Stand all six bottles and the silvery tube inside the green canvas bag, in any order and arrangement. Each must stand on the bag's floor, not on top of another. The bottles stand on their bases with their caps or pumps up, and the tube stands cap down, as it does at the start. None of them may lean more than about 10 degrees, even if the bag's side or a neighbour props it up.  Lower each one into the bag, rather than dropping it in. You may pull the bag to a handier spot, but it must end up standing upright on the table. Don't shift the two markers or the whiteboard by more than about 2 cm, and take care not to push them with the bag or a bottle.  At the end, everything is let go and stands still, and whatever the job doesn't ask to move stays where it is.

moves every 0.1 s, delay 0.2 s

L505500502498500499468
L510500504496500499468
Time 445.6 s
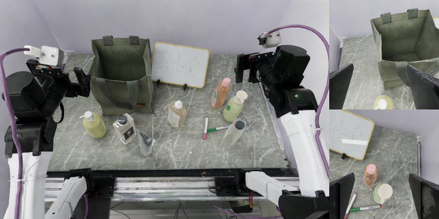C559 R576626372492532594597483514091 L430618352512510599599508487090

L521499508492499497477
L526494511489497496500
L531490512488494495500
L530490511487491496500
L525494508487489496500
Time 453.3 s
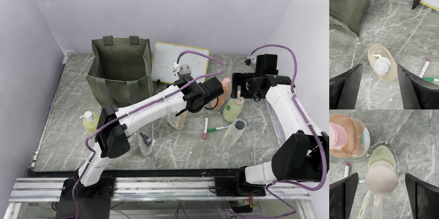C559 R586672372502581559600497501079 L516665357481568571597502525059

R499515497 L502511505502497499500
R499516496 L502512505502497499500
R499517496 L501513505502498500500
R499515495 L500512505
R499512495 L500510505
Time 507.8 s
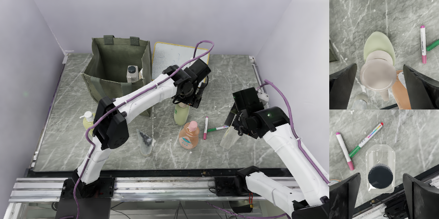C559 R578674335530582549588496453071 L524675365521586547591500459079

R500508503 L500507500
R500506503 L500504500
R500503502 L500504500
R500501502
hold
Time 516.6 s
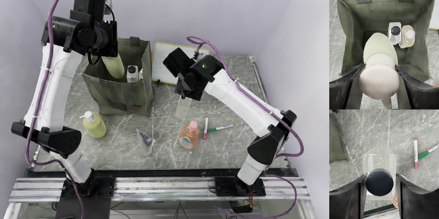C559 R524655360516580558595503469044 L452621378501567574600503497045

R486527498497500495490 L486527503494492502490
R491522499498500496490 L488522502495494502490
R494527499499500496490 L489521498495495502490
R498529498499500496490 L492515496496497502490
R502532497498500496490 L493516494496497501490
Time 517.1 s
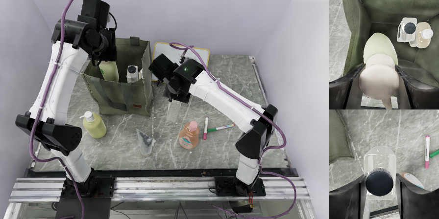C559 R515661361516581557596501471044 L446630381491573568600508505045

R504529495498500495490 L493512493496497501490
R504524496498500496490 L495510495498498501490
R504520496499500497490 L497507496
R505519495499500497490 L499509497499499500490
R506519494498500496490 L499507498
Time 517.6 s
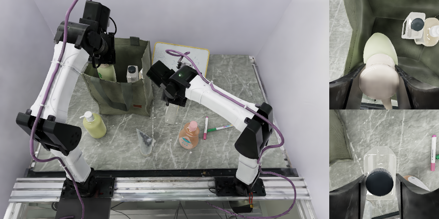C559 R514668362516581557596501471044 L445635380488576564599510507045

R507517493498500496490 L500503499501499499490
R506516493498499496490 L500505500
R507516493498499496490 L500505499500499500490
R508513492498499496490 L500504498
R508510492498499496490 L499501497
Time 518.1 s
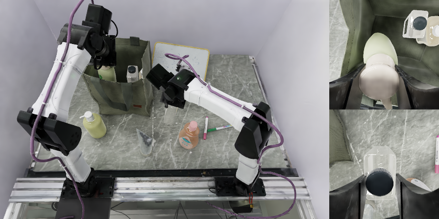C559 R513673362516581557596502471044 L445638381487577562599511507045

R508507492498499496490 L499501497
R508506492498499496490 L499501497
R508506492498499496490 L499501497
R508505492498499496490 L500501497
R506502494499500497490 L500499497
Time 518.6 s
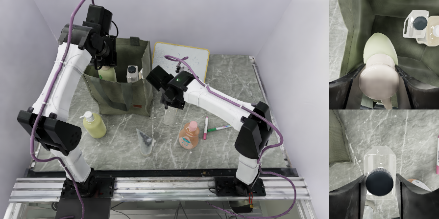C559 R513675362516581557596501471044 L445639381487577562599511507046

R505498496 L500496498
R504496497 L500494498
R505496498 L500495498
R504496498 L500497499
R503497498
